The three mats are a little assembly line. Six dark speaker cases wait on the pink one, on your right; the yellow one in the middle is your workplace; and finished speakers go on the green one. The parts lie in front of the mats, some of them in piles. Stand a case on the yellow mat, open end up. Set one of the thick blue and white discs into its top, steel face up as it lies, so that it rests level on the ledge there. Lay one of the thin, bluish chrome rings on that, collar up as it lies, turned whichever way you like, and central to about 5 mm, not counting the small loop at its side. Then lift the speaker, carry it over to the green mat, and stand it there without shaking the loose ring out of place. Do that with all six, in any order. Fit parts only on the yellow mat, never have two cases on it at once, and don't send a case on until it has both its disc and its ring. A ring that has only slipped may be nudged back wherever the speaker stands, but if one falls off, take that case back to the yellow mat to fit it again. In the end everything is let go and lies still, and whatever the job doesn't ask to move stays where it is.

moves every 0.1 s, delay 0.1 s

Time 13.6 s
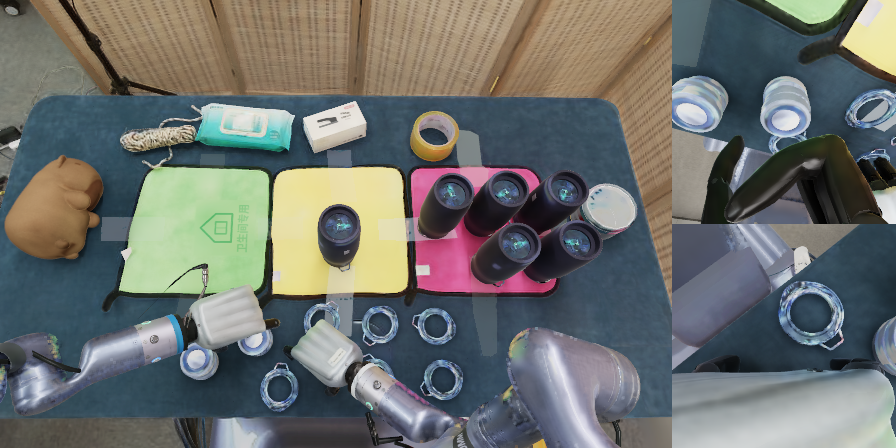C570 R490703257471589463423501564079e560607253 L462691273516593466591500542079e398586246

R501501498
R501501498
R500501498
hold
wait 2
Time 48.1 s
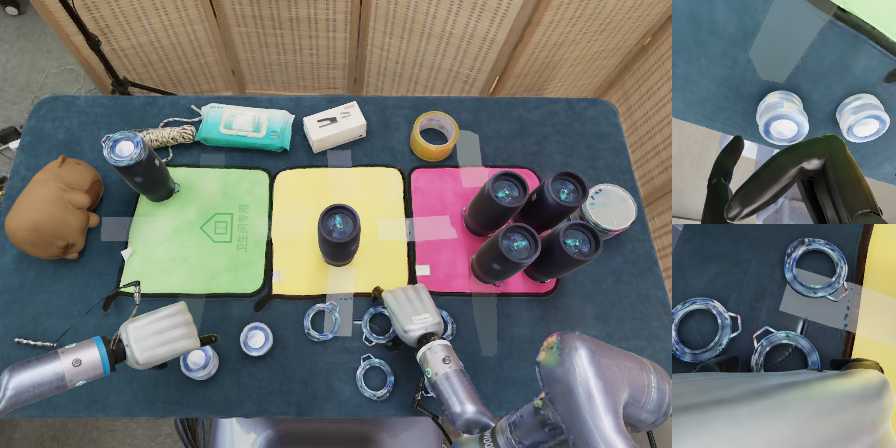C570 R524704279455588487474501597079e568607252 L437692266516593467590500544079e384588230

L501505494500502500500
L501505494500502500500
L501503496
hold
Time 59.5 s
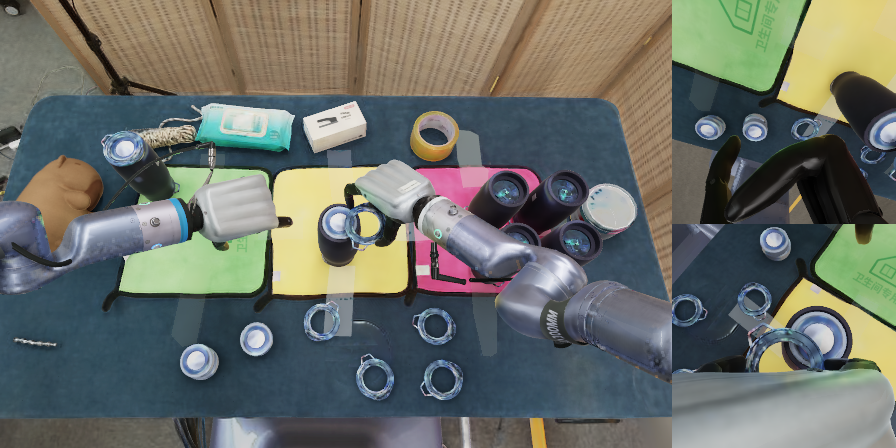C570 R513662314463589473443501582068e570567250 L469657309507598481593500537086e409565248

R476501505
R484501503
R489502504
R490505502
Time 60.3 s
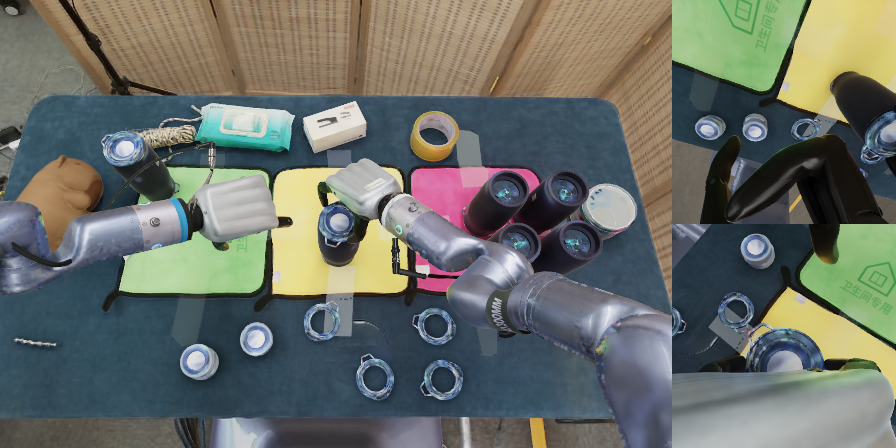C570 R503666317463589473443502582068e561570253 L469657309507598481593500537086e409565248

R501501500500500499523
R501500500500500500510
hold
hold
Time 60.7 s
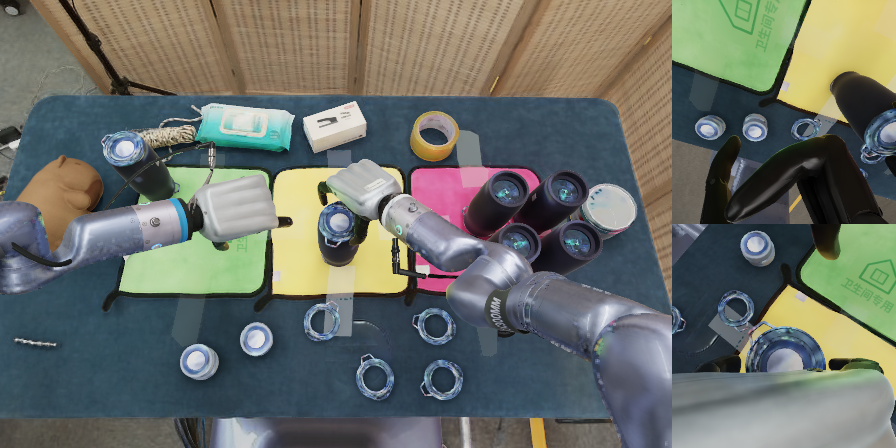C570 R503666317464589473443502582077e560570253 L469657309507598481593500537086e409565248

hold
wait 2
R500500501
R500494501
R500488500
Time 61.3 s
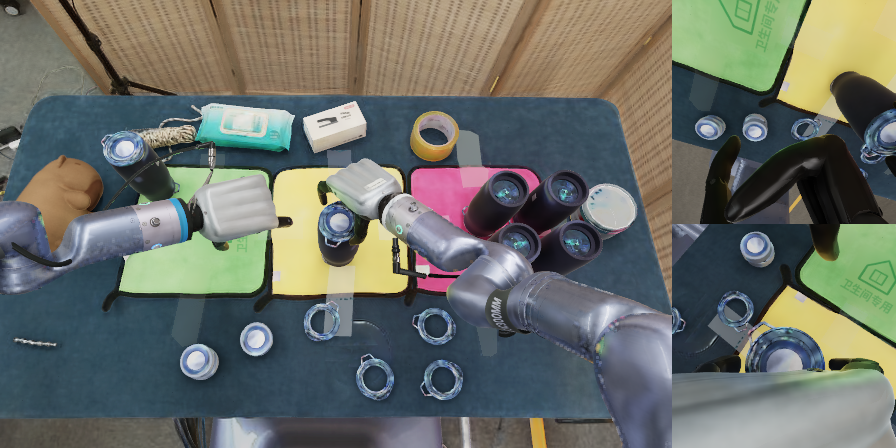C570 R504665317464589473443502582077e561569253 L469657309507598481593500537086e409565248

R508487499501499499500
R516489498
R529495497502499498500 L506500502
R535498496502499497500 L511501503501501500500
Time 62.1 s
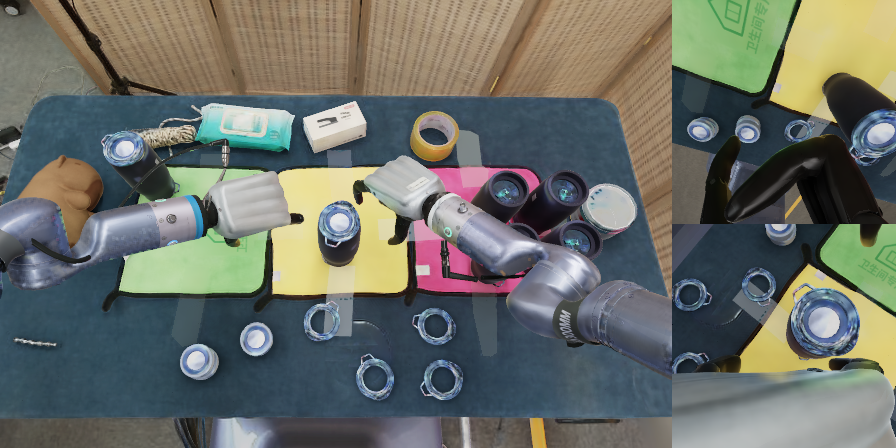C570 R520661315468591475441501581077e574565248 L475658311507598482593500536086e412567250

R534501496502499498506 L532502506
R534501496502499498506 L534503507501501500500
R536502496502499497505 L537503508502502500500
R523502498 L524502504
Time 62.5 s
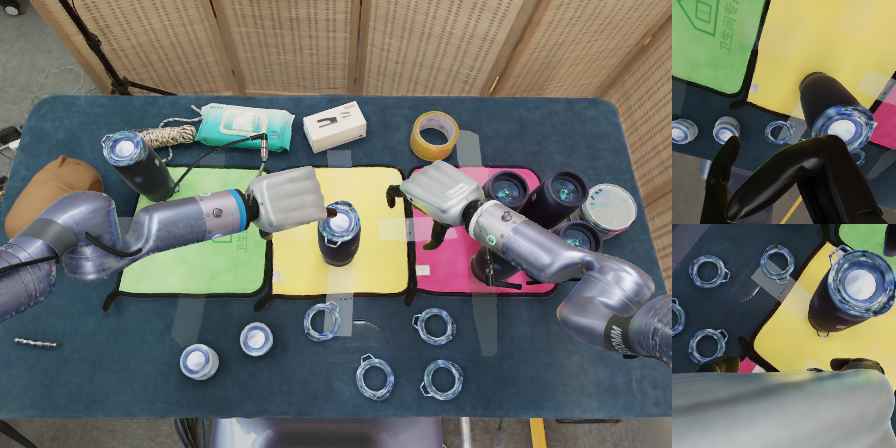C570 R536661313470593477440500580080e581565244 L489659314506599485594500535086e419569254

R523501498501499498505 L520502503501501500500
R530501496502498498505 L522502506501501501500
R538503496502499497505 L527502505501501501500
R536503495501499498506 L521502504
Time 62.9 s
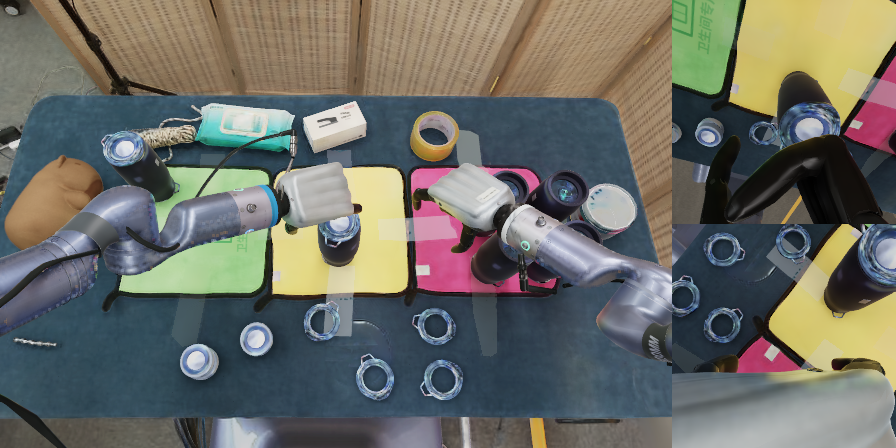C570 R545661312473594479439500579082e585565242 L497660316505599486594500534086e425572257

R536501496502499498505 L514502503501501500500
R536502496502499497500 L510500502
R536502495502499497505 L506500500
R534502496502499498505 L503499500
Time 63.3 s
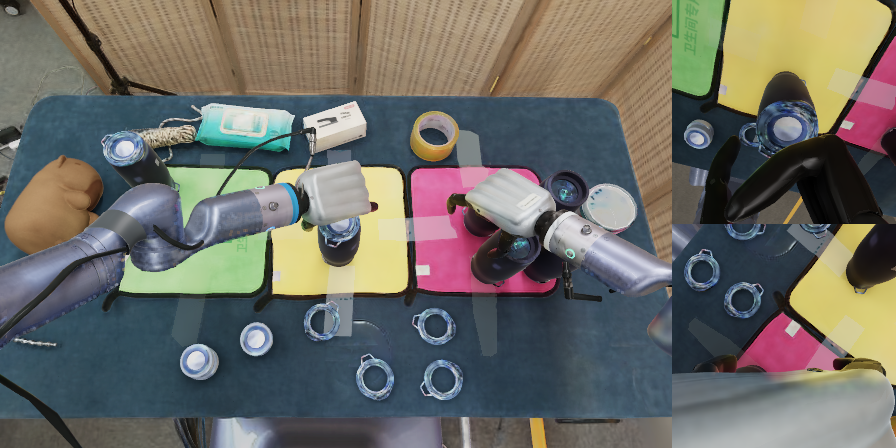C570 R559662310476595481438500578085e589566239 L502660317505599487594500533086e429573258

R531502496501499498500
R520502496
R515502497
R515502497501499499500
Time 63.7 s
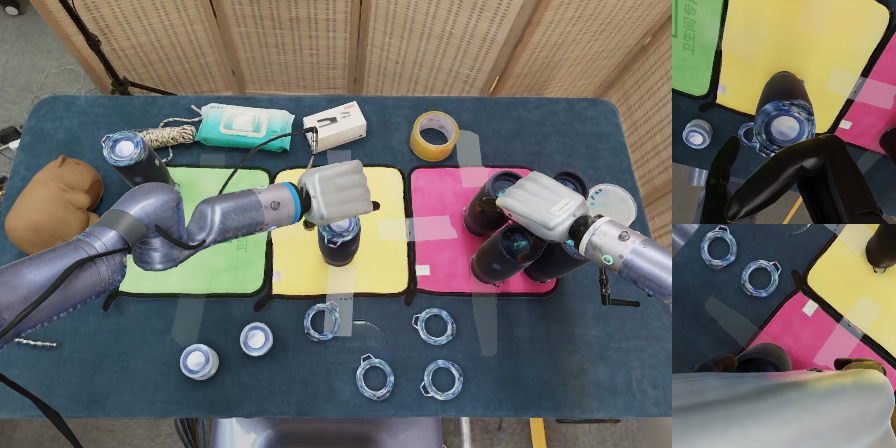C570 R570662309478596482437500578086e592568238 L503660317505599487594500533086e429573258

R515503497
R512503497
R510502498
R507502498
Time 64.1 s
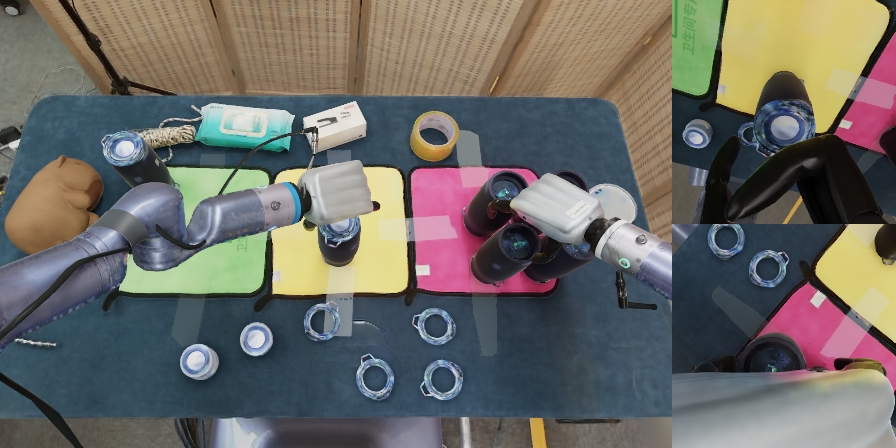C570 R576662308479596483436500577086e594570237 L503660317505599487594500533086e429573258

R506502498500499499500
R506501499
R508501499
R507502498
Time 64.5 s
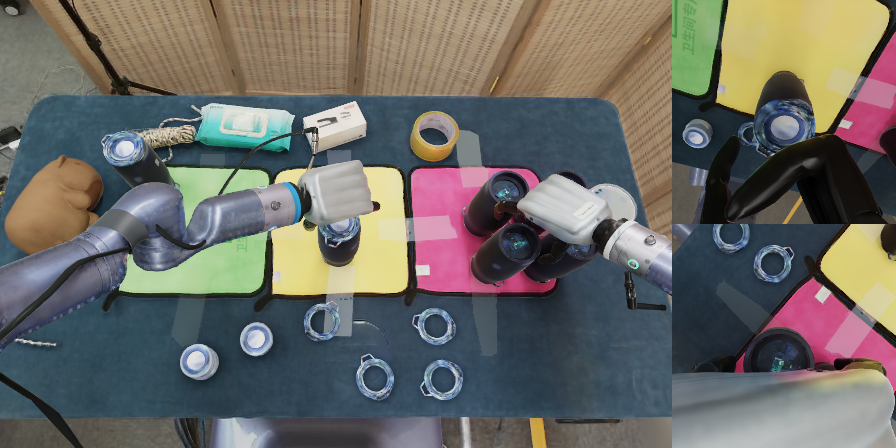C570 R578662308479596483436500577086e594571237 L503660317505599487594500533086e429573258

R504502498
R501502499
hold
hold
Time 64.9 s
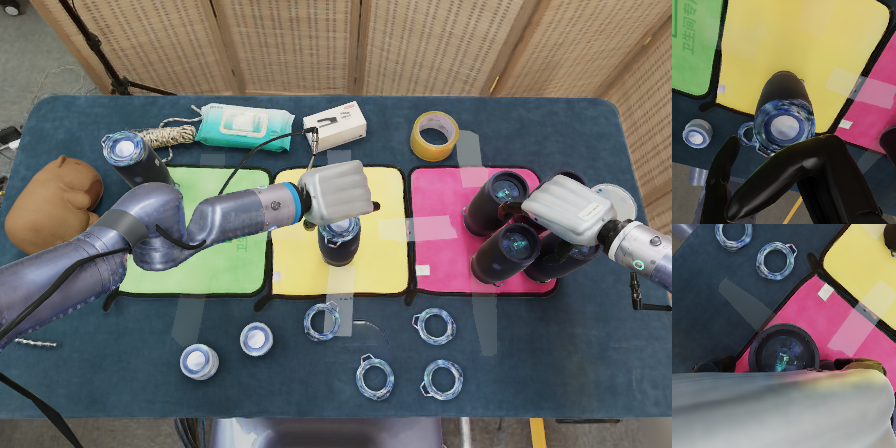C570 R579662308480596483436500577086e595571237 L503660317505599487594500533086e429573258

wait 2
L500508500
L500515500
R500507499 L500520499
R500514498 L500520500
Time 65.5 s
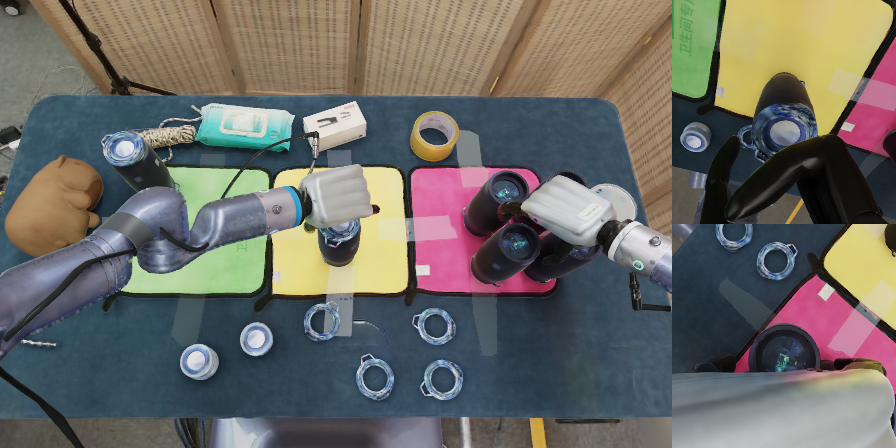C570 R579663308480596483436500577086e595572237 L503664317504599487595500533086e429576258

R500518499 L500517500
R500517501 L501512500
R500514501 L501507500500500500492
R500510500 L501504500500500500492
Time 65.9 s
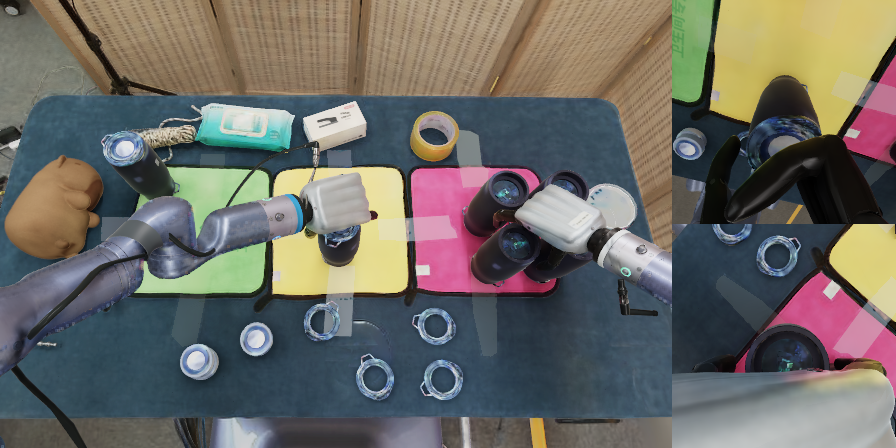C570 R579671307480596482435500576086e595577238 L503670317504599487594500533086e430581259

R500506501501501500492 L500502500500500500477
R499503501501500500492 L500501500500499500479
R499501501500500500478 L500501500500499500486
R500500501500500500480 L500500500500500500486
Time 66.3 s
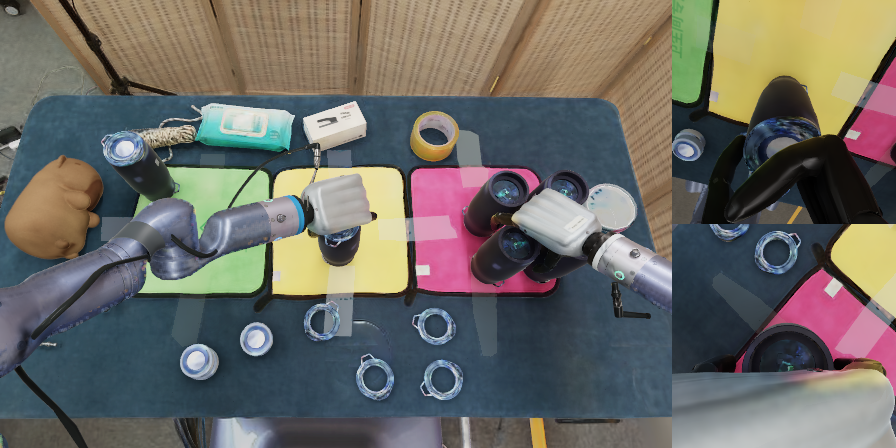C570 R579672307480596483436500577080e596579238 L503671317504599487594500533074e430582259

R500500501500500500486 L499494500500499500486
R500500501500500500485 L499488500
R500494501500500500485 L491486505500496499490
R499488500 L483487510501494499490
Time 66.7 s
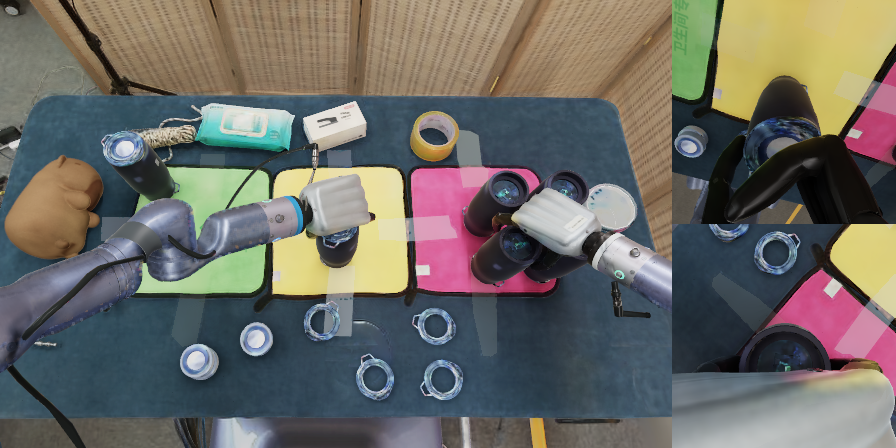C570 R579672307480596482436501577075e595578238 L501668317504599487594501535074e428580259

R492487502 L472492513501492500490
R484488505 L467494514500491499490
R483491505 L472495513500492499490
R478492506 L472496513501492500490
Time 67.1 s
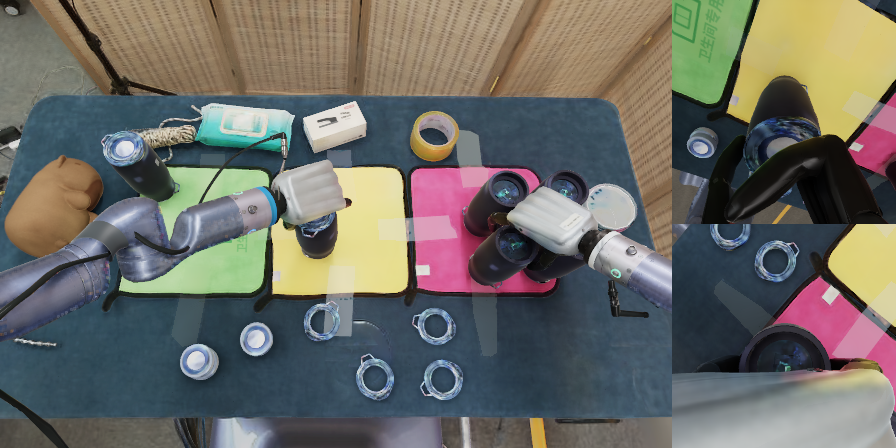C570 R576670307480596482435501576075e594575238 L491667321505599487590501544074e422578257

R473494507 L471496513501491499490
R468494507 L468496514500491499490
R467495508 L467497514500491499490
R465495507 L467496515501491500490
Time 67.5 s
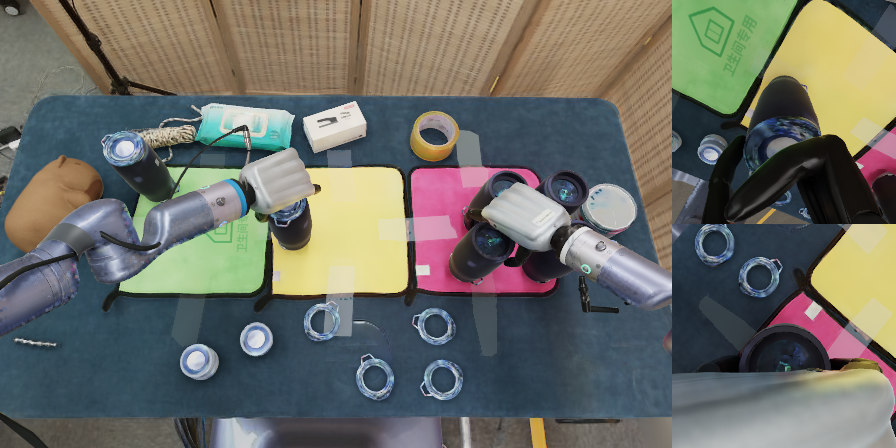C570 R565669308481597482435501576075e592571239 L478667326507599488584501554074e416579255

R463495507 L467496515501490499490
R464495507 L467496515501491499490
R464497507 L467497515500491499490
R463497506 L467497515501491500490
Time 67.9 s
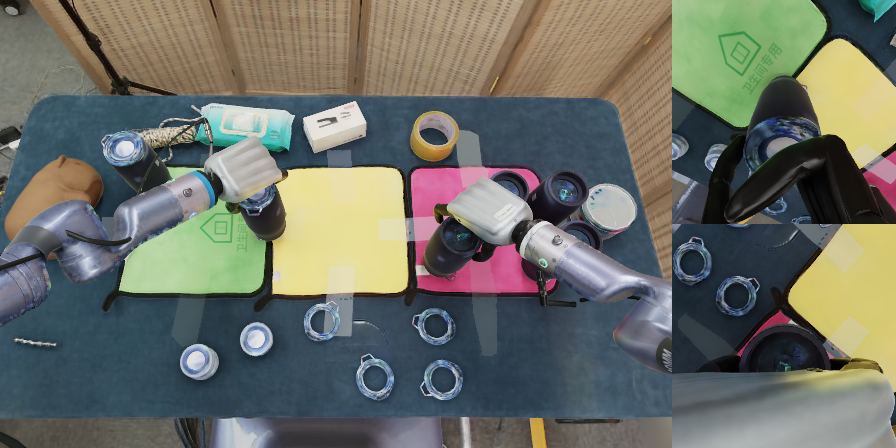C570 R552668310481597483436501576075e588570241 L465667331509599489576501565074e411579253

R462497505 L467496515501491500490
R462497506 L466497515501491500490
R462497505 L467496515501492500490
R462497505 L467497514501491500490
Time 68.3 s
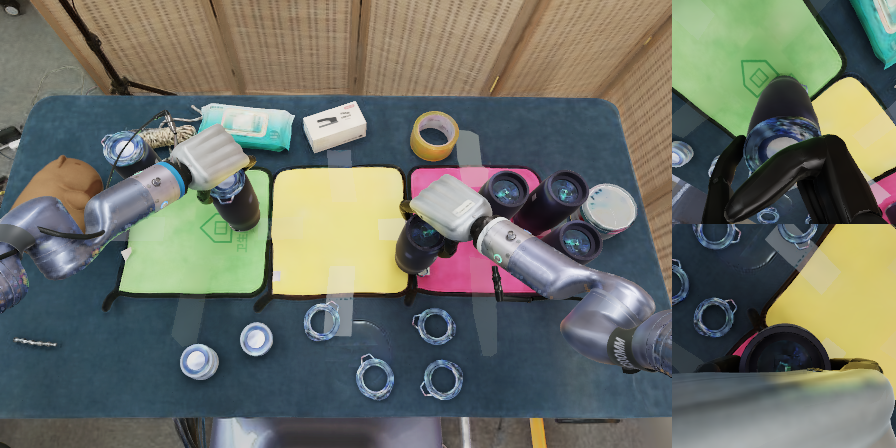C570 R536669312482597483435501576075e583570245 L450668337511599489566501575074e408579252

R461497506 L466497515502491501490
R462497505 L468497515501491499490
R463497505 L472497513500493499490
R465498505 L478497510501495501490
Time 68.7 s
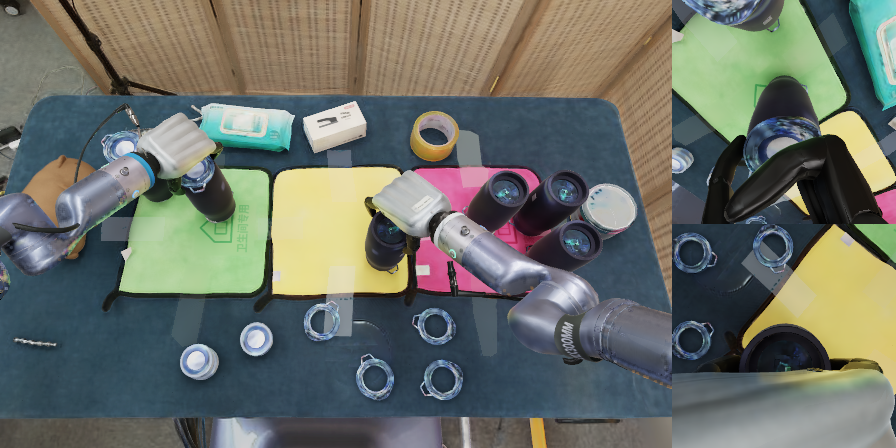C570 R523669313481597482435501576075e576570249 L438668341512599491557501582074e407580251

R468497506 L484496509502496501490
R479496505 L490497507501496499490
R483497504 L492498505
R484497505 L494498504
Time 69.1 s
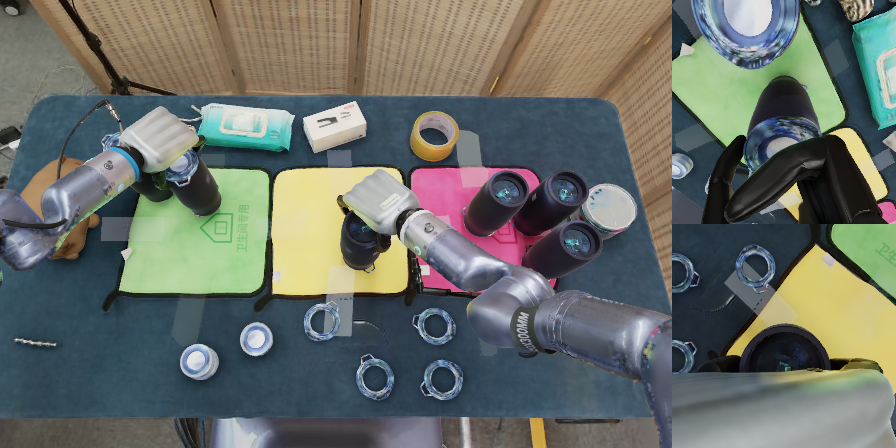C570 R513669314481596482436501576075e567570252 L432667344512599492553500585074e407581251

R483496504 L495497504501499500490
R487496504 L497496504
R490497504 L498497503500498500490
R492497504 L498498503
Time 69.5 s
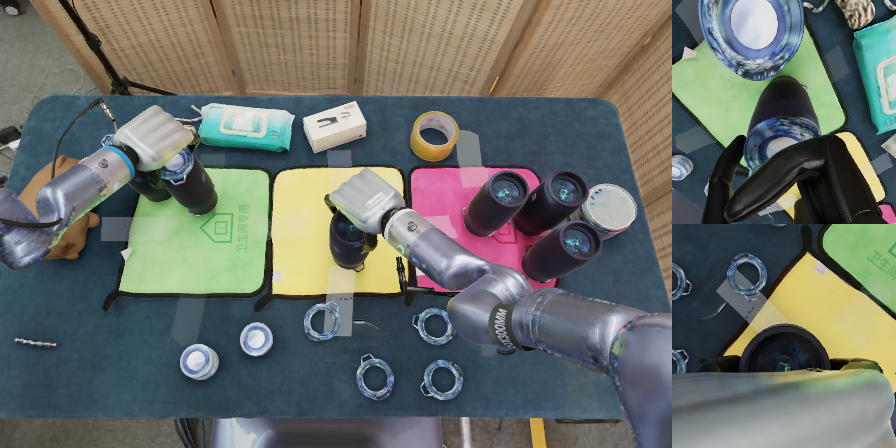C570 R508669315480596482436501576075e563570253 L430668344512599492552500586074e407581251

R492497504 L499497503
R492497504 L500497503
R491496504 L501497502
R492497503 L502497502
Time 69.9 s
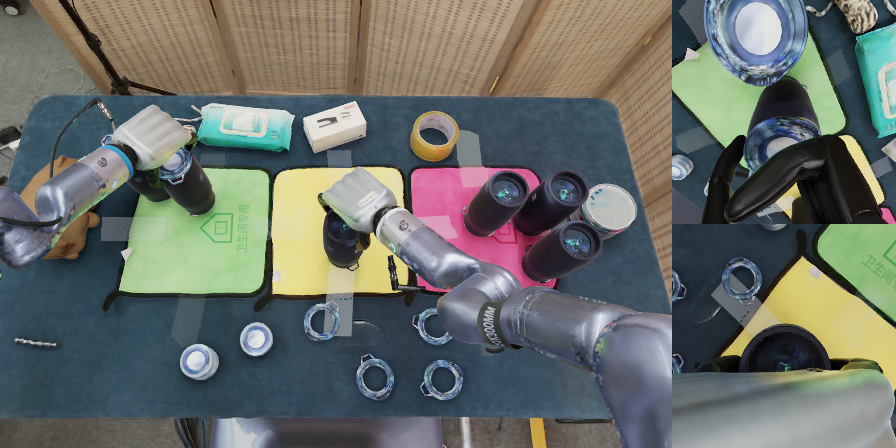C570 R505669315480596482436501576075e560571254 L429668345511599492551501586074e408581252

R495497503 L502496502
R498497503 L501497502
R499496503 L500498501
R498496503
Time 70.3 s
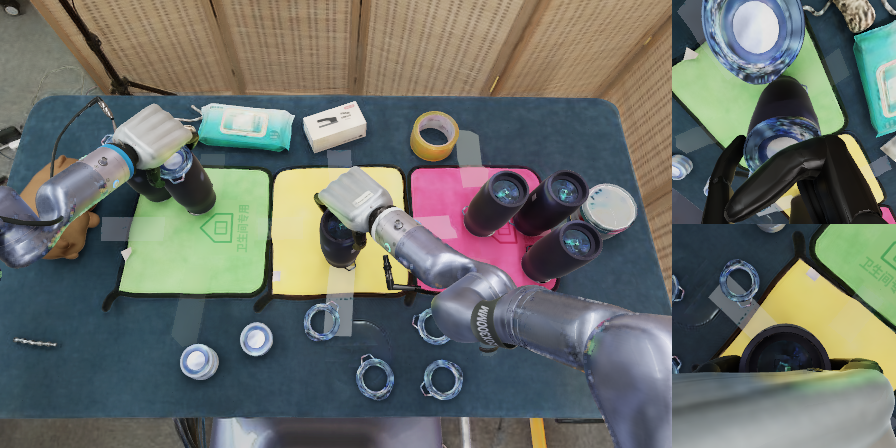C570 R504669315481596482436501576075e559571254 L429667345511599493551501586074e408581252

R498496503
R499496503
R499497503
R499498502
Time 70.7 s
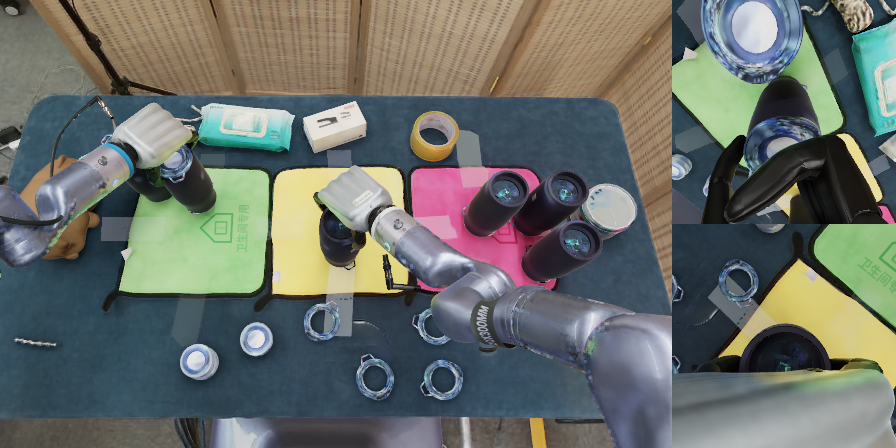C570 R504669316480596482436501577075e559571254 L429667345512599493551500586074e408581252

hold
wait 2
R499504500 L500504501
R498508501 L500509501
R499510500 L501510500
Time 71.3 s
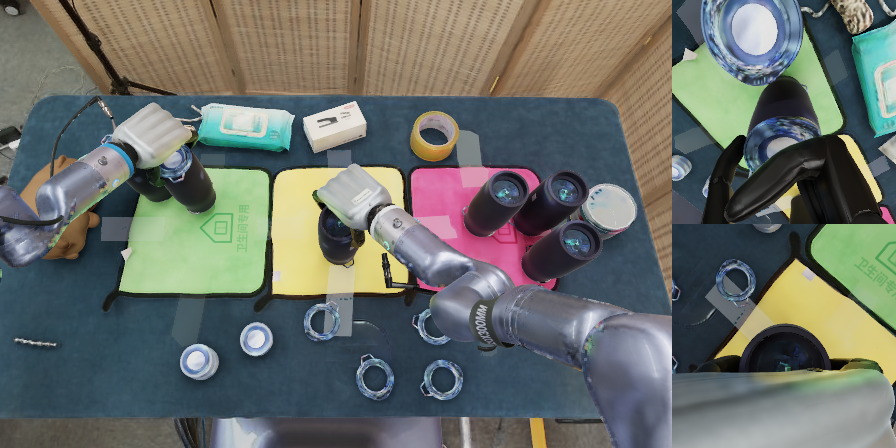C570 R503669316480596483436500577075e559571254 L429668345511599493551500586074e408581252

R501508500 L501509499
R502506500 L502505500
R501504500 L502504500
R501503500501500499516 L501502500500500499518
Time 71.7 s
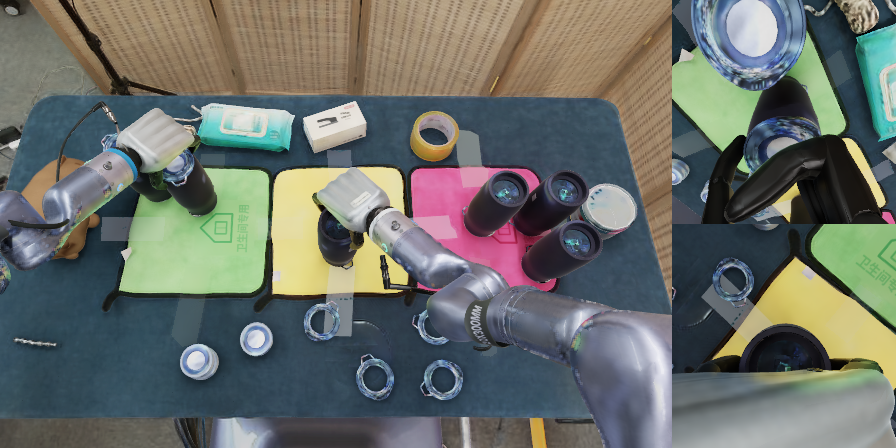C570 R503672316479596483436500577075e558573255 L429671345511599493551501586074e408584252

R501501500501500499516 L500501500500500500518
R500501500500500500510 L500501500500500500510
R501503498 L500502499
R502497498 L500496498
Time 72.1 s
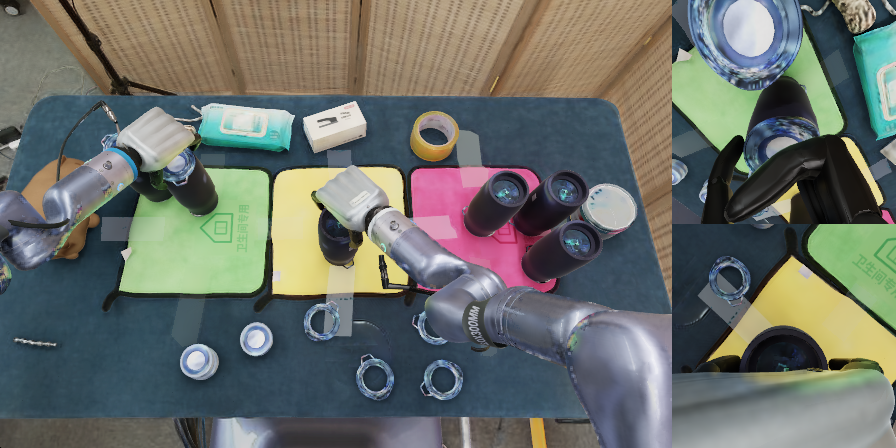C570 R503671317479597484436499577077e558573255 L429670346512599493551500586079e408584252

R501489498 L500489499
R500480499 L500479500500501500500
R499476498499498500500 L500474499500502500500
R496483486498496501500 L504479490499504500500
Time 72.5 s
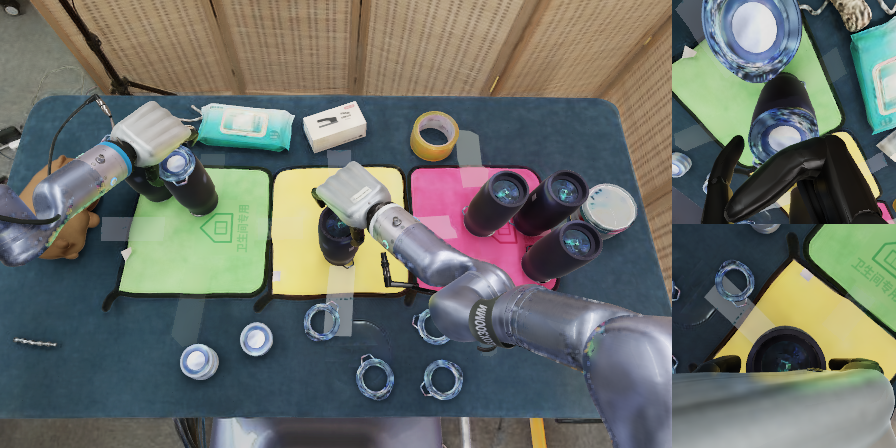C570 R503666316480597483436500576077e559569253 L429665345513599493551500586079e407579251

R493490476498495501500 L508487481499506500500
R493501468497495501500 L512497472498507499500
R494504468498495501500 L514502468498506498500
R496506473498496501500 L512503472498505498500
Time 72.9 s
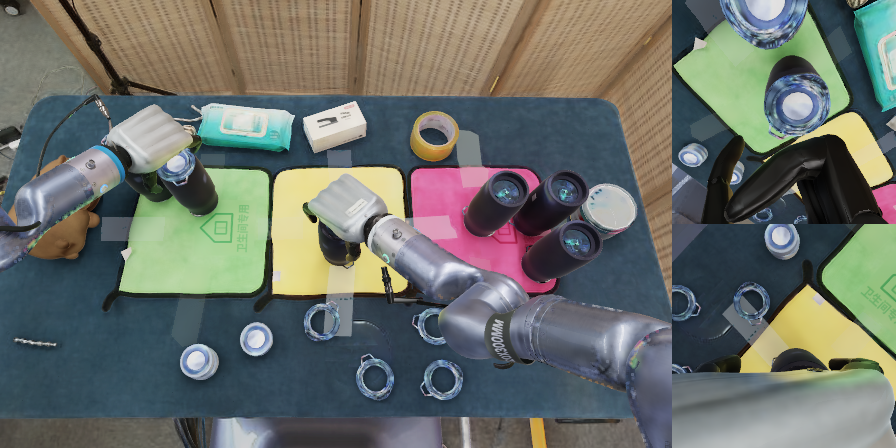C570 R500663307479596479431501572077e562565251 L433660337512599490558500581079e405572248

R503511474498496501500 L512508472497504497500
R507516473498495501500 L512512471498506498500
R509520470497494501500 L514514469497506498500
R510522472498494501505 L513515470497506498500
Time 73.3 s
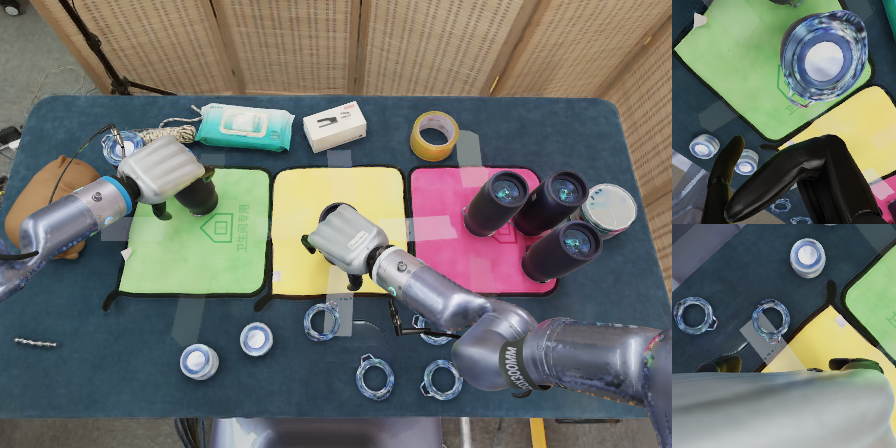C570 R501667295479595475426501567077e565567251 L439663326514598487565501576079e399571244

R511523472498495501505 L514517470497506498500
R512524472497495501500 L513518471497506498500
R513524474497494501500 L514519470497506497496
R514525474497494501500 L514519471498507498500
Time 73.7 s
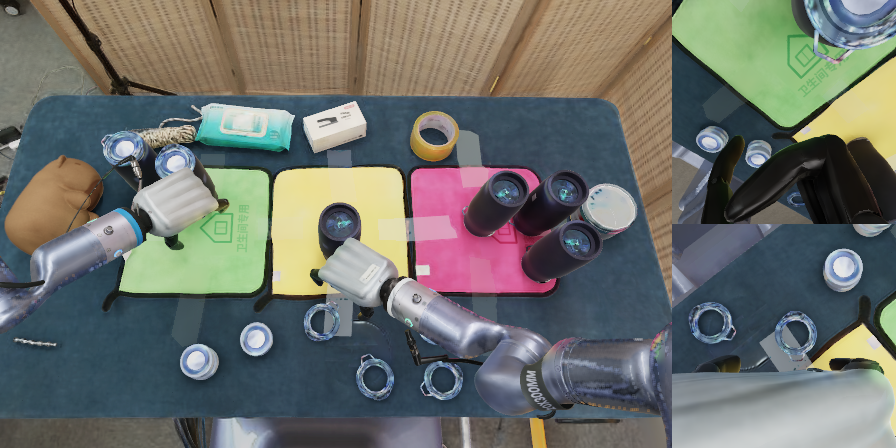C570 R505676284479593471421502561078e572574251 L444670314515597482571502570079e396574242

R514524475497495501500 L514520470497507498500
R514525474497495501500 L515520471497507497500
R515525475498494501500 L513521470497507498500
R515525475498494501500 L513522470497506498500
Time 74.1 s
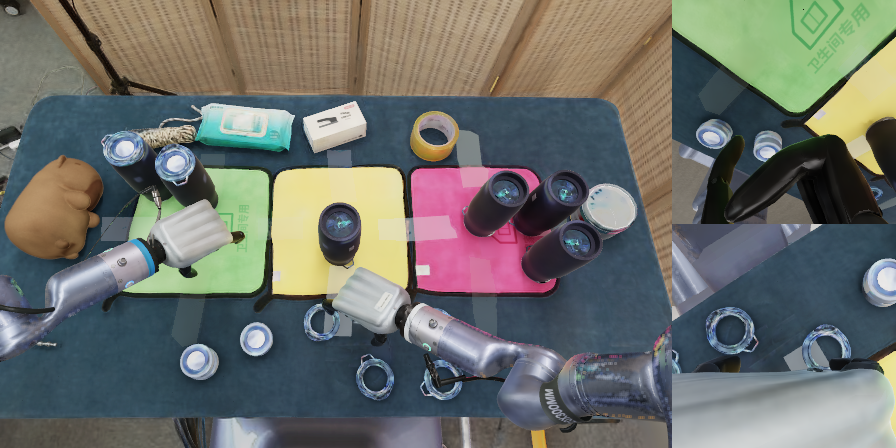C570 R511687273480592465415502553078e579584250 L450678302516596478579502562079e394579241

R514524475497494502500 L514521470497506498500
R514525474497495502500 L514522469497507498500
R514524475498494501500 L513521470497507498500
R512521477497495501500 L513521470497507498500
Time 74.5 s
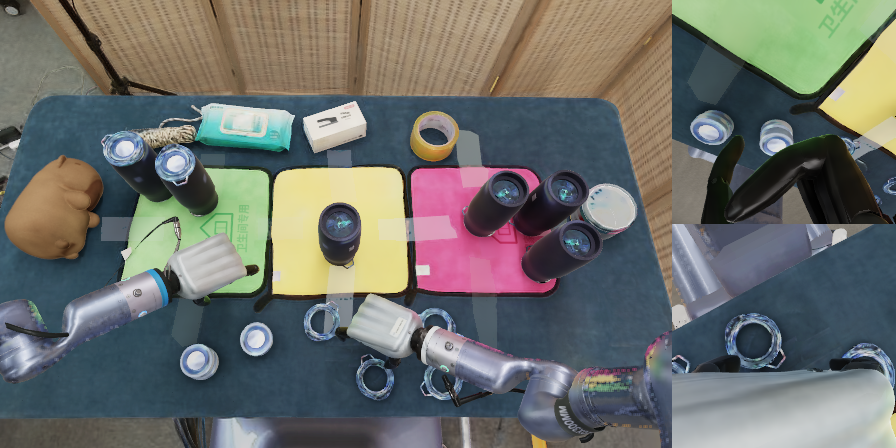C570 R515695265480590461412501548078e582591249 L454685292516595474583501555079e393584241

R510518482498496500500 L513520472498506498500
R508515484499497500500 L512518475498506498500
R505510489 L508513482498504499500
R504507492499498501500 L506510486498503499500
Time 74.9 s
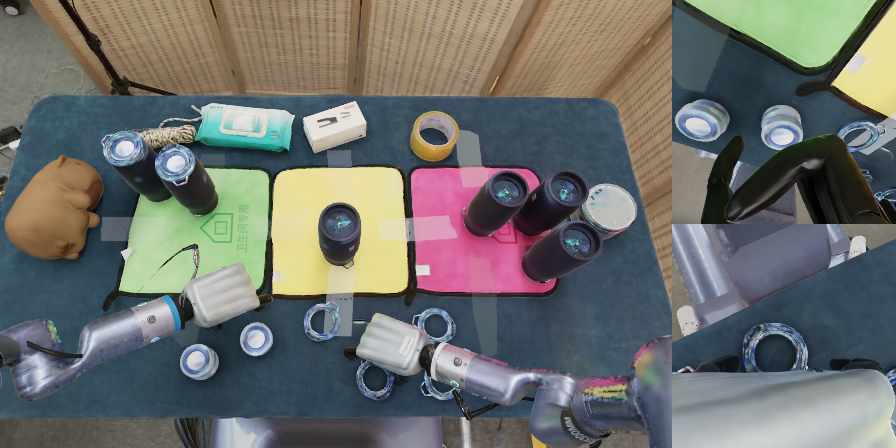C570 R519702258482589458410502543078e584597247 L460692282516594470588500547079e393590241

R503505494 L506510486498503499500
R503505494 L505510486499503500500
R502504494 L504508489499502500500
R502504496499499500500 L504507490499502499500
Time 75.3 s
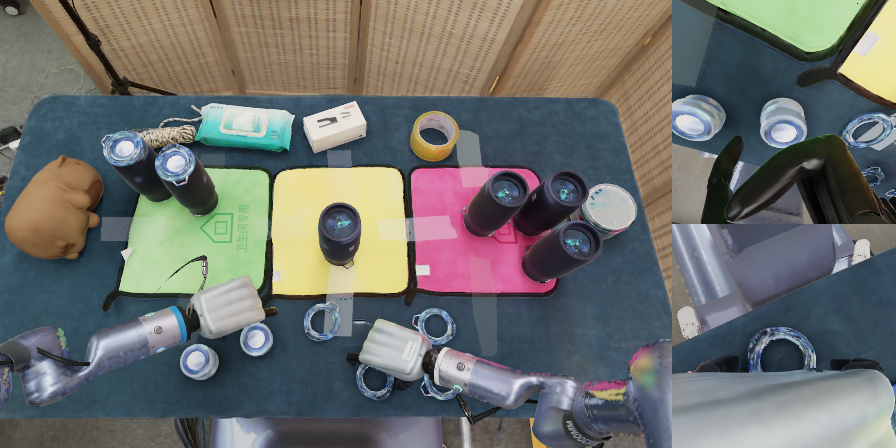C570 R520703257481589458409501542078e584599247 L461695278515594468590500544079e394593241

R502503496 L503506492
R501502498 L502505493
R500501498 L502505493499501500500
R500501498 L503505492
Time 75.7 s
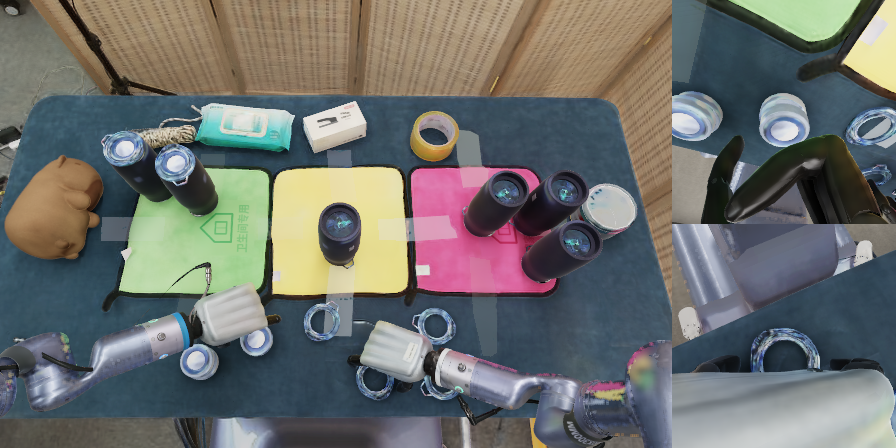C570 R520704256481588457409501541078e584600247 L462697275516593468590500543079e394595241

R500501498 L503505492499502500500
R500501498 L502504495
L501502497
L501501498
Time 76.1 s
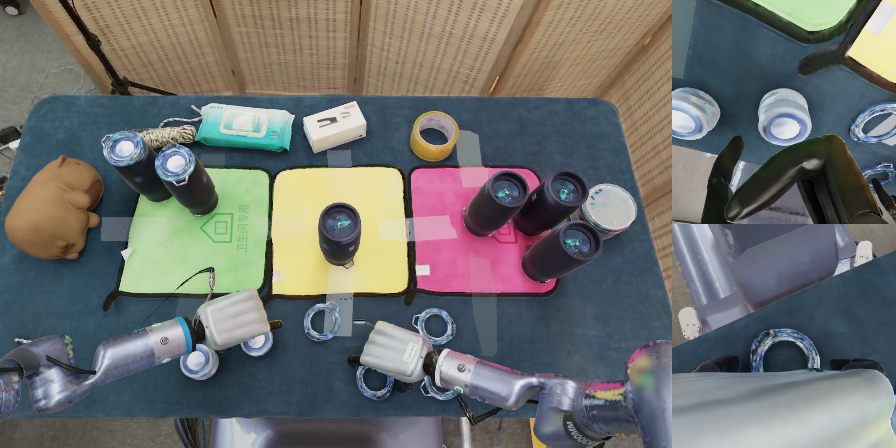C570 R520704256481588457409501541078e584600246 L463698274515593467591500542079e394596241

L500501498
hold
L501501498
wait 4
R500505499 L500506500
R499510499 L501511500
R500511500 L501513499
R500509500 L501512499
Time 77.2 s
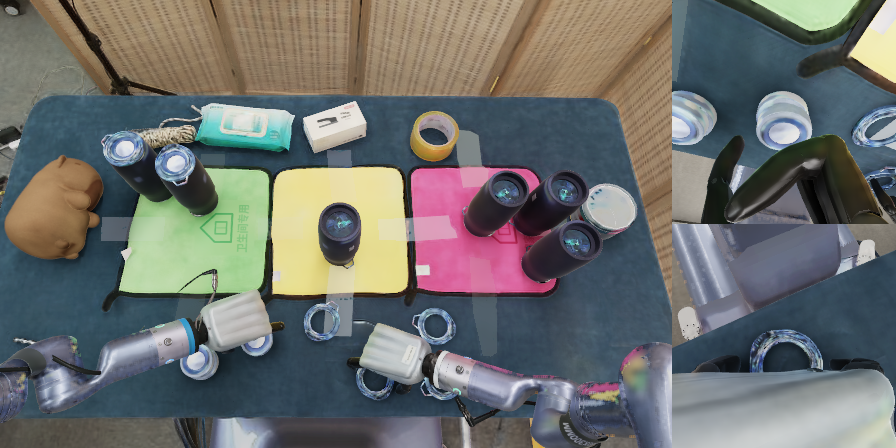C570 R520706255482588457409501541079e584602246 L464701273515593466591500541079e395598241

R500506500 L499509500500500499485
R499504500 L499505500500500499485
R499502501 L499502500500500500477
R500502501 L499501500500500500483
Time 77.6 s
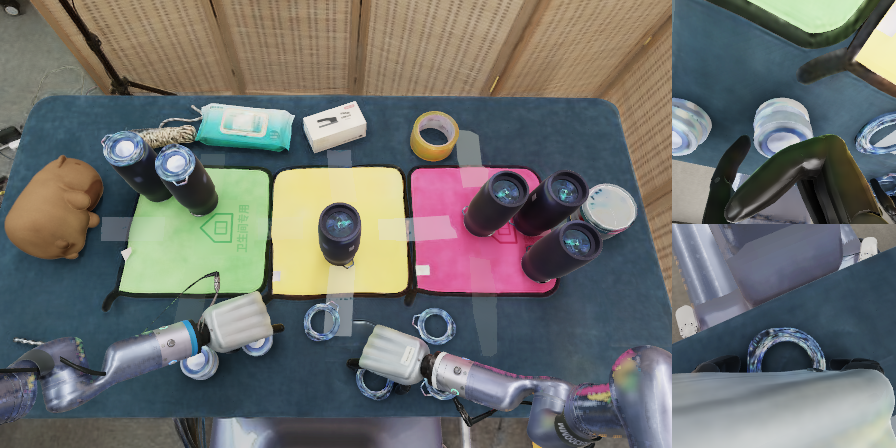C570 R520709255482588457409501541079e583605246 L464704273516593466591500541062e396601241

L499500501500500500488
R500501501 L500500501500499500488
R500501501 L500493500500500500488
L499485500
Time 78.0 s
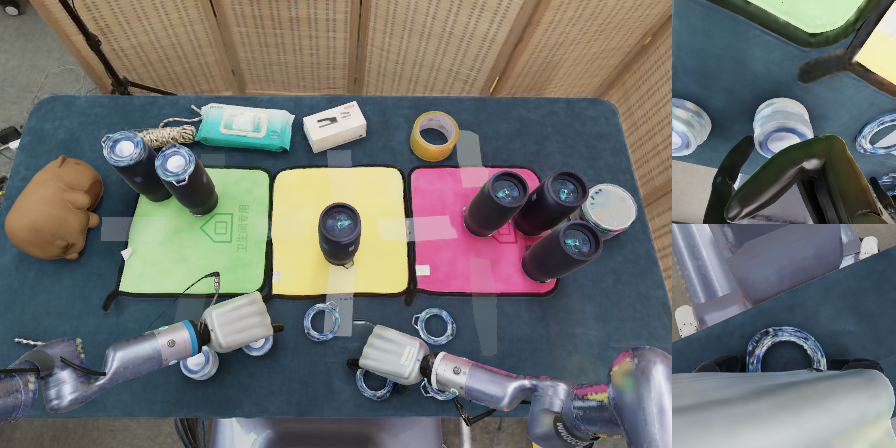C570 R520710255482588457409501541079e583605246 L464703273515593466591500541058e396599242

L505475508
L510470515
L509478512
L510481513
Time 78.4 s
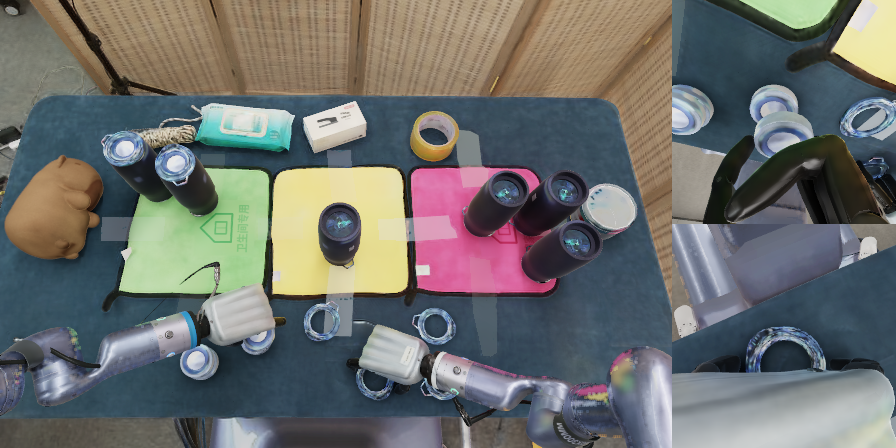C570 R520710255482588457409501541079e583605246 L466695276516593466591499541058e396593243

L514478517
L518471522
L511482514
L511483514
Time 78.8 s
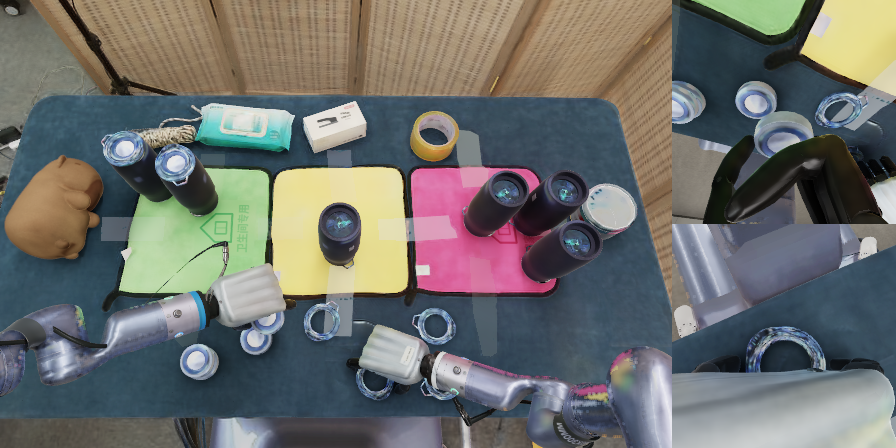C570 R520710255482588457409501541079e583605246 L471686282516593466591500541058e399586246

L514478517
L518472522
L512481515
L512482516
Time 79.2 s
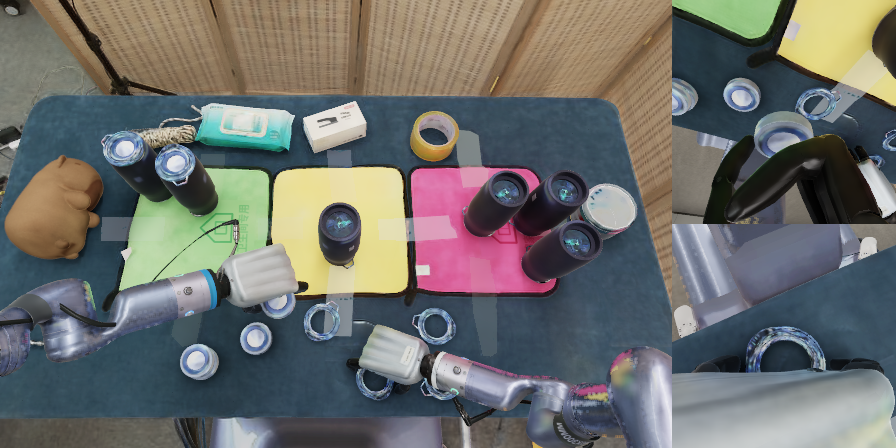C570 R520710255481588457409501541079e583605246 L477678287516593466591500541058e404580249

L514479519
L518473523
L511483515
L512483515
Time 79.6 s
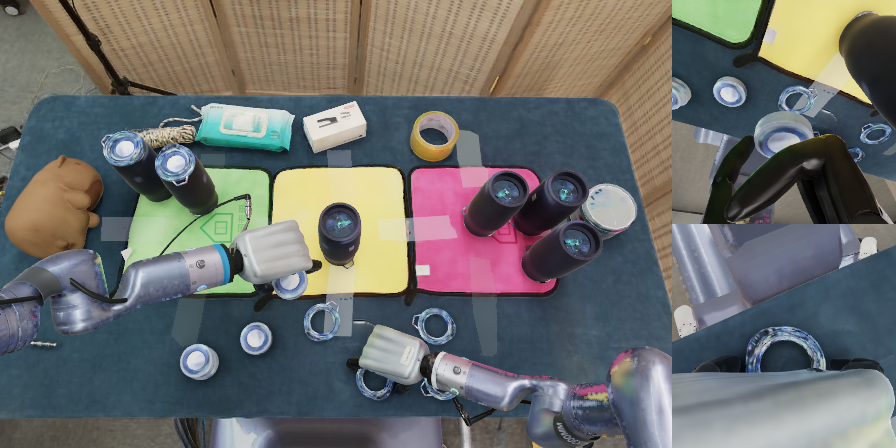C570 R520710255481588457409501541079e583605246 L483670295516593466591499541058e411573252

L515481519
L520475525
L513484516
L514487517
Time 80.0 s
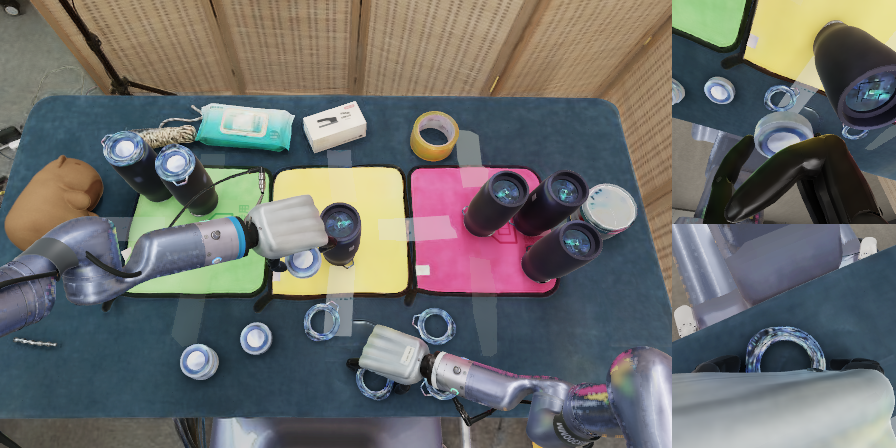C570 R520710255481588457409501541079e583605246 L488663301516592465591500541058e417570254

L518487521
L522485524
L515491514
L511499512
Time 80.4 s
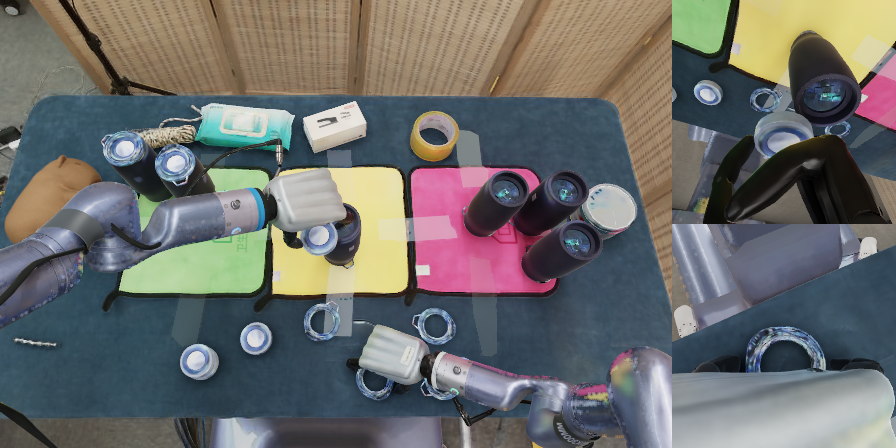C570 R520710255481588457409501541079e583605246 L495658309516593466591499542058e426568256

L511503513
L512503512
L511503509
L509503507
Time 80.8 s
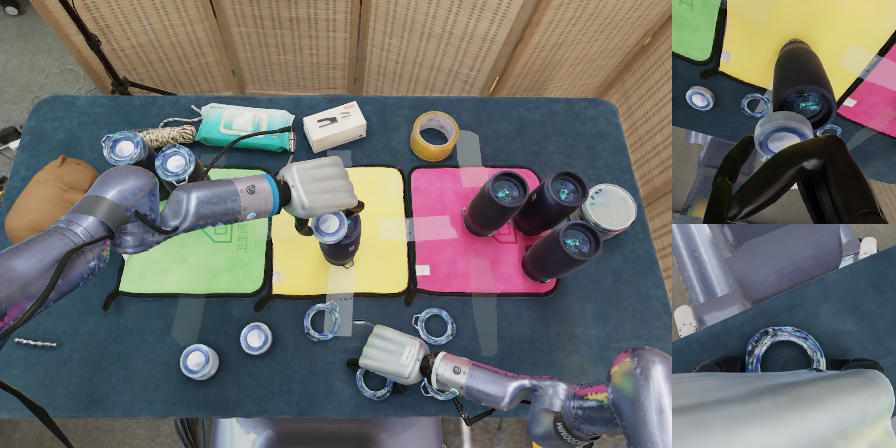C570 R520710255481588457409501541079e583605246 L499659314516593466591500541058e431571257

L506502505
L505502504
L505502505
L505502505
